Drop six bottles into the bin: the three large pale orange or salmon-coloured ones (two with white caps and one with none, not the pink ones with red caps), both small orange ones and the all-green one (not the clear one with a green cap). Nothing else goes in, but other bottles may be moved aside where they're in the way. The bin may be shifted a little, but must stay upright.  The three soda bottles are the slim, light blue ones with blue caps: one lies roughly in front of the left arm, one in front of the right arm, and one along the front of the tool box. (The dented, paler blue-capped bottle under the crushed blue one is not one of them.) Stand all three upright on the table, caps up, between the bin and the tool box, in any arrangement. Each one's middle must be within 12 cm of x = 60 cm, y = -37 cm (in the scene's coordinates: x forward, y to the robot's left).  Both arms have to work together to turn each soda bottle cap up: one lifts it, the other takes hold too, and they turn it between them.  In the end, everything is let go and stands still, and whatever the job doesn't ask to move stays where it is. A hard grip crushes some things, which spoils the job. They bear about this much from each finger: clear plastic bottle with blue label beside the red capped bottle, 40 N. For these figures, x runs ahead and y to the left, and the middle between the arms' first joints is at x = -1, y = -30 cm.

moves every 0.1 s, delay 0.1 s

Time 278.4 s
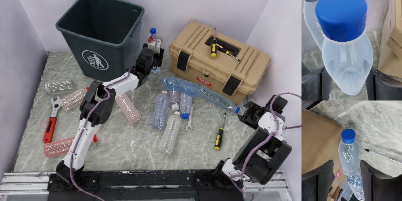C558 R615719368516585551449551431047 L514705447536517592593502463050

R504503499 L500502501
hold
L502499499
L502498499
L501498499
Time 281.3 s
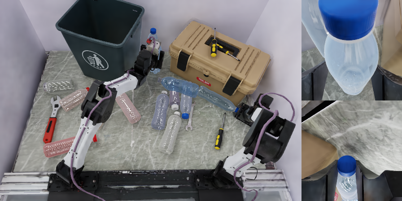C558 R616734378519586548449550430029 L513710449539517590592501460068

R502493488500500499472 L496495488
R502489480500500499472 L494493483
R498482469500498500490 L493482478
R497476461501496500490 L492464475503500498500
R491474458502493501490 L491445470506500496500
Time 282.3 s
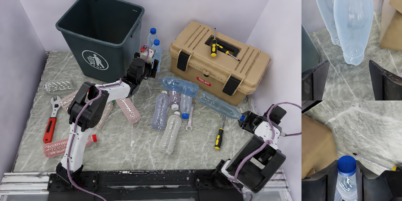C558 R613721360518583553455555430029 L506708432540522589591502459068

R452479475503475506490 L511466451493504493500
R449479479504474506490 L513472449489506491500
R448477484504472506490 L513477448484508490500
R448472489506471505490 L513482446480510489500
R448468495508469504490 L512486446477511488500
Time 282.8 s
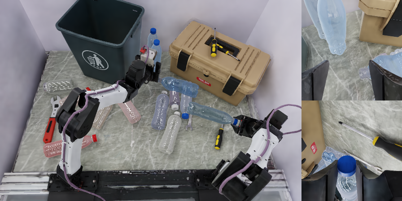C558 R599714353502581558471556423029 L510698418548525584588492453068

R448464499509468503490 L511489446475512487500
R448463502510468503490 L510492446473513487500
R449463502510468504490 L509493446472514487500
R451464502510468504490 L507493447472514487500
R452464502510469504490 L506490448472514486500
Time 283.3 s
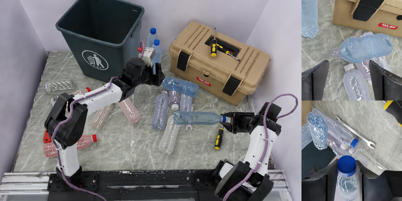C558 R582706354479577560497561421029 L515695403563536569578467446068

R453466503509469505490 L504485451472513486500
R453467504509469505490 L502482453473512486500
R455467504509470505490 L503479453473513486514
R456467505510470506490 L504475453474513486514
R457467505510470506490 L504471454474513485510
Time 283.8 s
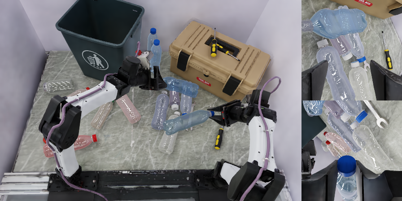C558 R566697357457573554523566429029 L517695390577545546564440451076

R457468506510470507490 L503469454474513485500
R458469507510470507490 L503468455474513486500
R458470508510470507490 L502467455474514486500
R461471511510470508490 L502467454474514487500
R462473513510470509490 L501468454474514487500
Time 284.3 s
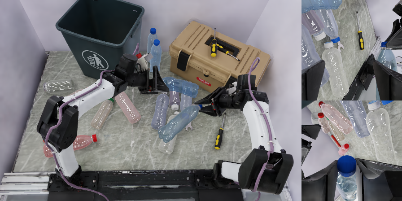C558 R551691362439568541543572445029 L519690378588542522547420464082

R464475515510470510490 L500469454473515488500
R464477515510470511490 L500468455473515488500
R466477514510471512490 L498470459475514490500
R469478511509474512490 L498473465479512492500
R474479507508478512490 L497477470482510494500
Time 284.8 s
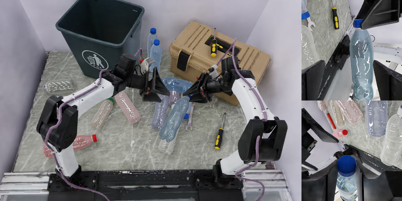C558 R539688371424561523553578466029 L520684366594533498532407483082

R482480500506484511490 L497481477487507496500
R485481498505486510490 L497484481490505497500
R487481498505488510490 L497486484492504498500
R486481500505488510490 L497487485493504498500
R486482500504489510490 L497488486494504498500
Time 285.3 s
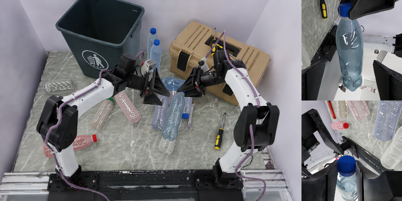C558 R534687375419557514553582479029 L520681362595528489528404491082

R487482499503489509490 L497489486494504499500
R490482498503491509490 L497490488495503499500
R490482497503492509490 L497490489495502499500
R490483497502492509490 L497491489496502499500
R490483497502492509490 L497491490496502500500
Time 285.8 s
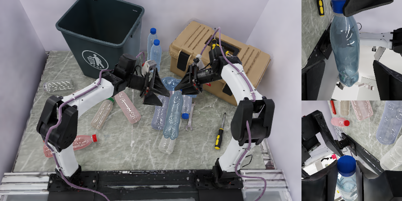C558 R531687377416554509553584485029 L520681361595527487526404494082

R492483497502493508490 L497492490497502500500
R494484494501495508490 L498493492
R495483494501496507490 L498493494
R496482494501497507490 L499494496
R496482494501497507490 L500497498
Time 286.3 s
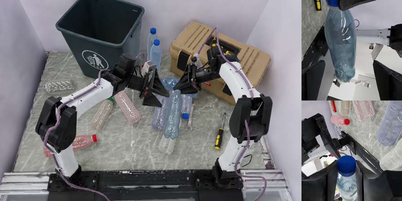C558 R530687377416553507552584488029 L519679359595527484526404496082

R496484495501497507490
R497487496501498506490
R498491497501498504490
R499495498
R500497499
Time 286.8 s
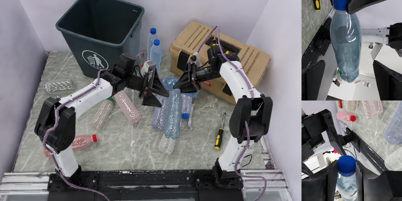C558 R529683376412548505547587490029 L519678359595526484526404496082

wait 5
L502502500
L505503499
L512506497
L519509494499500500500
L527512494
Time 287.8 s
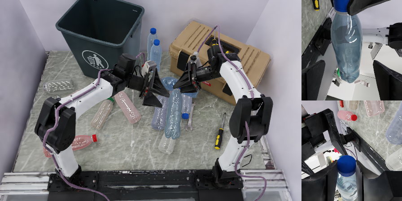C558 R529682376412547504547588490029 L520678358595526484526403496082

L532516496
L530520501499497501500
L526521504498497502500
L520517506499496501500
L516513507500497501500
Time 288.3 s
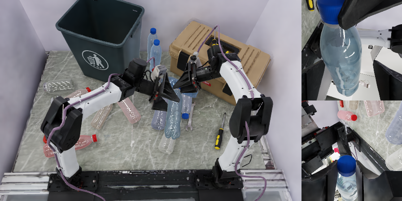C558 R529682376412547504547588490029 L529679354595526482525403496082

L512510507501497500500
L509510507
L507510506
L506511506
L505511505
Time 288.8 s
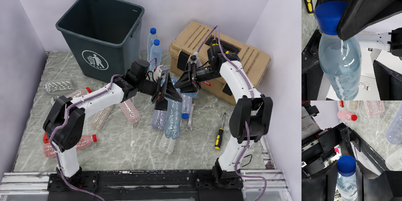C558 R529682376412547504547588490029 L531680355595525483525403497082

L505512505
L504511504499499502460
L503508502500499501460
L501503500500499501460
L500499500500499500460
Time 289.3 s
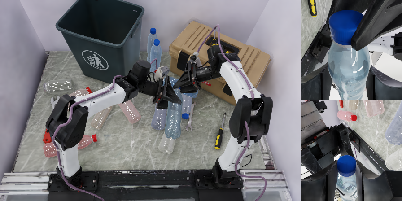C558 R529682376412547504547588490029 L533683356595526484526403497049

R500498502501500500490 L500499502502499500460
R499496503503500500490 L500498503504499500460
R498492507507500499490 L499497507508498500490
R498488510511499499490 L498496511512498500490
R496481515518498499490 L497493516518497499490
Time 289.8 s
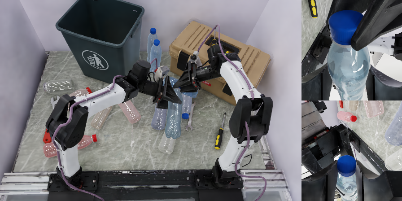C558 R529682377412548505547588492029 L533683357595526485526404495049

R494476518522498499490 L495492520523497499490
R492474519526497499490 L493491522526497500490
R491472520528497499490 L493491523528497500490
R490470519529496500490 L492490524529496500490
R489470517530496500490 L491490524530496500490
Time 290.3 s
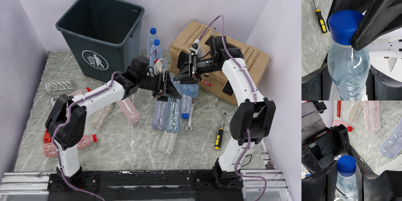C558 R528675383413547516549586515029 L533681363596526494524407471049

R488470516530496500490 L490489523530496500490
R488468514531496500490 L490488523531495500490
R488467513532495500490 L490486523531495500490
R488467512532495500490 L490486524532495500490
R488469511532495500490 L490487523532495500490
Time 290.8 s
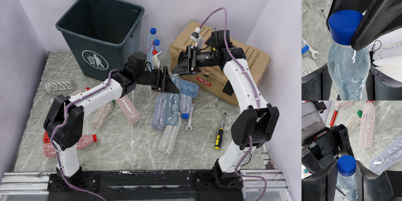C558 R526667387414543527551575543029 L532678371597524505523421444049

R487470510532495500490 L490488523532495500490
R487473508532495500490 L489489522532495500490
R488476506532495501490 L489491521531495500490
R488481505531495501490 L488495520531494500490
R487482505531495501490 L489495520531494500490
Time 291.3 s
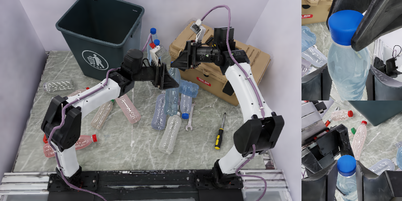C558 R524658389414535537550555566029 L531674378597518516523442422049

R486482505532494500490 L488494521531494500490
R487482504531495501490 L488493521530495500490
R489485503525495501490 L489494516524495501490
R490487502522496501490 L490495513521496501490
R490489502520496501490 L490496512519496501490
